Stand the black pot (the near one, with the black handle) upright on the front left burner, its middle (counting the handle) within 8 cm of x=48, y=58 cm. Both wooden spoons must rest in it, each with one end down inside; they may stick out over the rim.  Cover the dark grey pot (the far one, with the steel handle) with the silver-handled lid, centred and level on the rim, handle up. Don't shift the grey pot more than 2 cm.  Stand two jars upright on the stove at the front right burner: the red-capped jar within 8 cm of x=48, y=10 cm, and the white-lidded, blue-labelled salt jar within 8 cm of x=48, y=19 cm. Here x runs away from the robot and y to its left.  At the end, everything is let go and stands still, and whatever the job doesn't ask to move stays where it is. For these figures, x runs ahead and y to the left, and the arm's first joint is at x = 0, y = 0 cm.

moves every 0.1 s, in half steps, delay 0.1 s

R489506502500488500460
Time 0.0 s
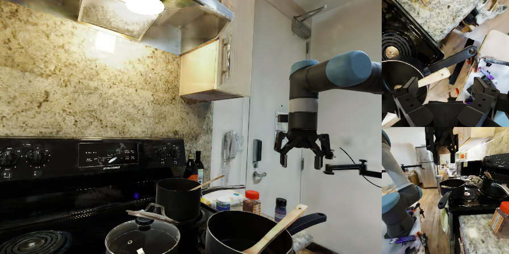C499 R585526394500600498599500490085

R476512502500476500460
R452526504502452501460
R431538506502430501490
R405552507502404501470
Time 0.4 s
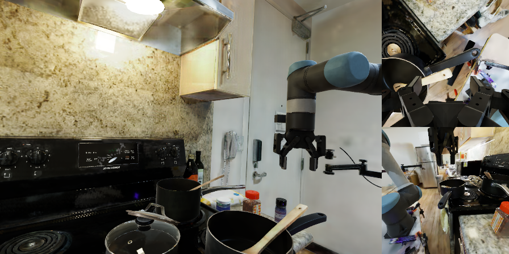C499 R582527394500600499600500499066

R387562508502386501486
R377572508502374501500
R372580507502366501500
R379588505502368501500
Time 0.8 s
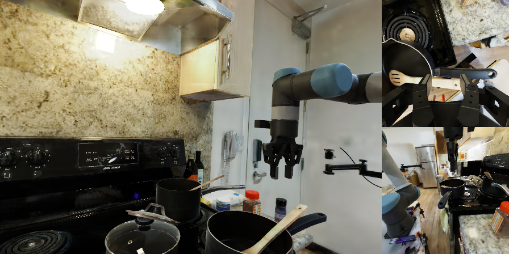C499 R568535396499600500588500548045

R388594504502370501500
R406592502502384501500
R419586502500396500500
R440572500500420500500
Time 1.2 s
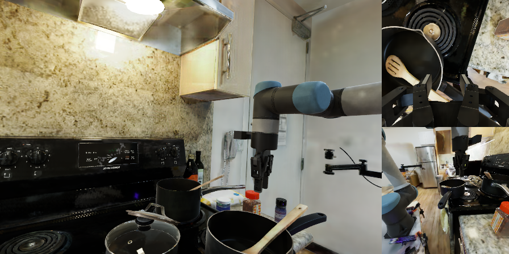C499 R555545397498600501552500585045

R456556499500438500500
R471540498500460500500
R484526498498476499500
R492518497498488499500
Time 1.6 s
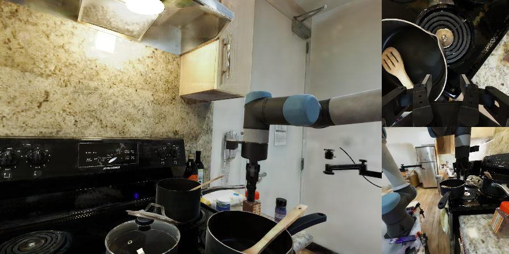C499 R550550397498600501532499595045

R495512496498494499500
R498508496
R500508497
R500506497
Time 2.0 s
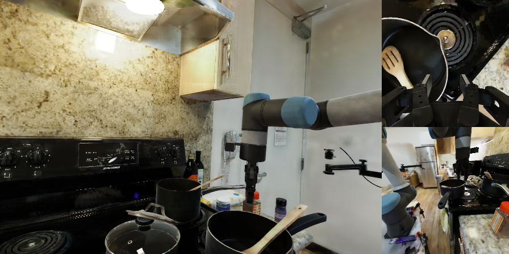C499 R549551397498600501528500596045

R501504498
hold
hold
hold
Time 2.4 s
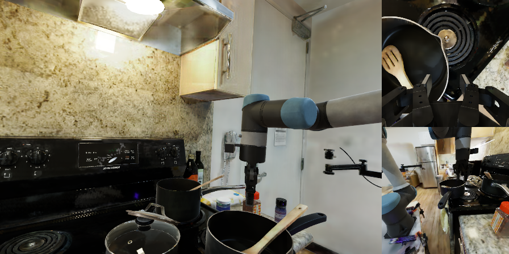C499 R549552397498600501528500596045

hold
R502516501500502500500
R503534502500504500500
R505562504
R504584505500506500500
R504588505
R502584504
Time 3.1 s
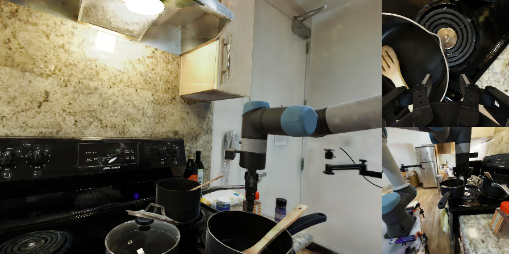C499 R550558397499600500529500596045

R500570503
R500556503
R502538501
R502522501
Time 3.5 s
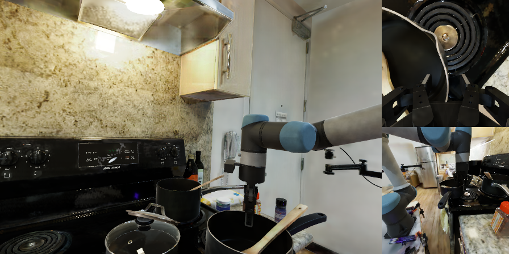C499 R550568397499600500530500595045

R502510501500502500460
R500502503500502500460
R500500503502502501460
hold
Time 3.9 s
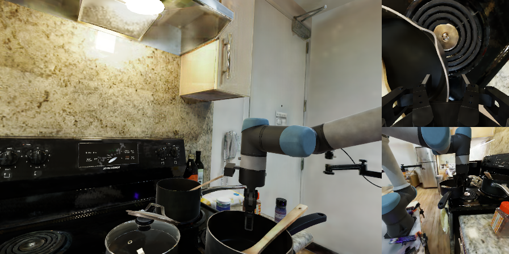C499 R550569397499600500531500595034

R499498502502500501466
R499498502500500500481
R499498502500500500495
R500498500500500500495
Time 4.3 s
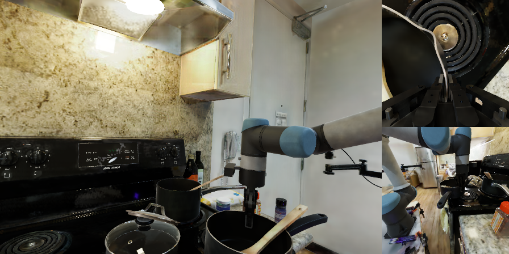C499 R550569397498600501531500595005

R497478500500500500495
R494458498
R478424489500502500495
R462396481500504500495
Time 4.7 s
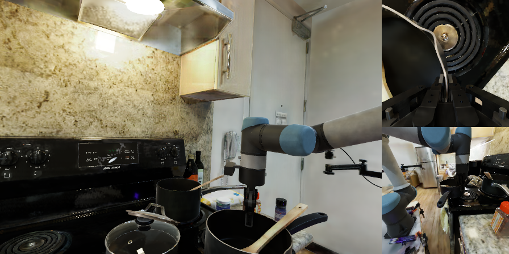C499 R549567397499600500531500595005

R425392459500510500495
R396394442500516500495
R361418419500524500495
R335444404500530500495
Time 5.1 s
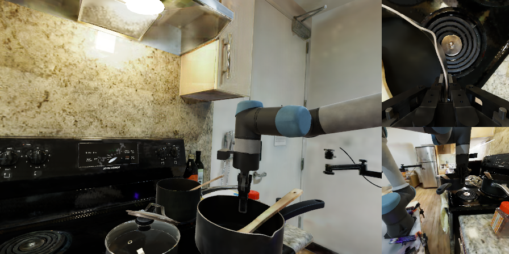C499 R540554392499600500535500593005

R316464393500536500495
R306478385500538500495
R301486382498538499495
R298490379498538499495
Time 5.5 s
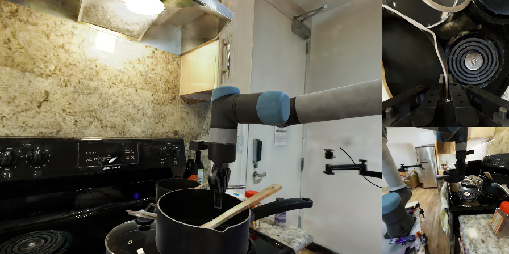C499 R518550380499600500549500587005

R296494383498538499495
R294500384498540499495
R291510392501540498495
R289518398501540498495
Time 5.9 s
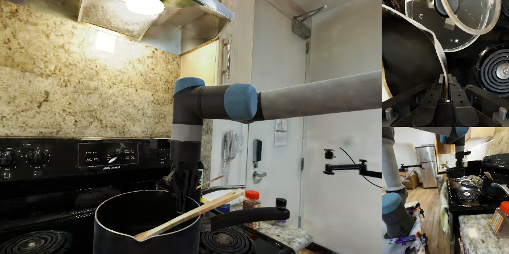C499 R494550367499600500563500578005

R293534416501540498495
R298548429500538500495
R328564449498532499495
R356578465498526499495
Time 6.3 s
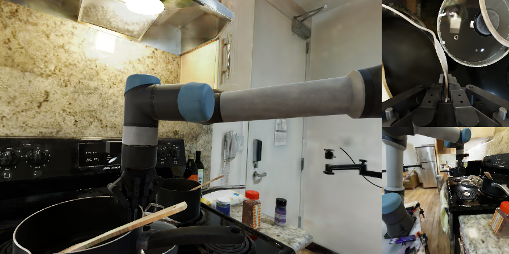C499 R470554357500600500575500567005

R401578479500518500495
R435574487500512500495
R463562493500506500495
R479550494
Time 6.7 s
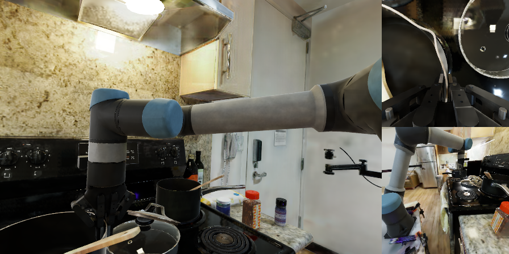C499 R458563355501600500579500561005

R490534497
R495522496
R497514498
R498508496
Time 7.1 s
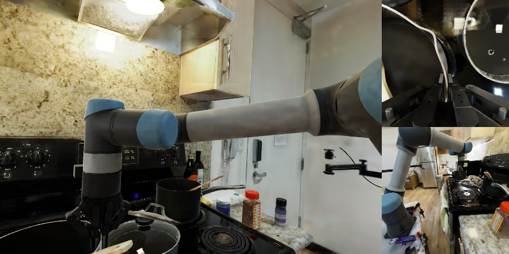C499 R457567355501600500580500560005

R498504496
R498504496
hold
hold
